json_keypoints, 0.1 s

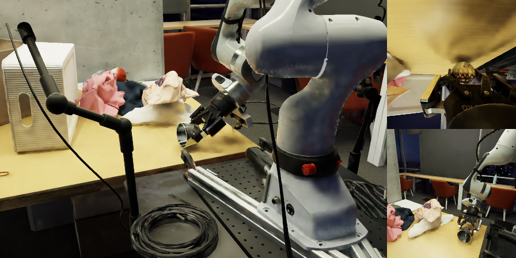R 469 77 41, -6 79 -61, -100 -9 -1, 70. Camera -582 444 515, 87 -31 -38, -34 -94 0
{"arm": {"points": [476.6, -18.1, 114.1, 513.8, 80.8, 41.4, 424.0, 73.0, 40.9]}}

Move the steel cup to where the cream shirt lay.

{"arm": {"points": [476.4, -19.4, 112.1, 491.9, 77.2, 38.3, 441.7, 72.3, 38.4]}}
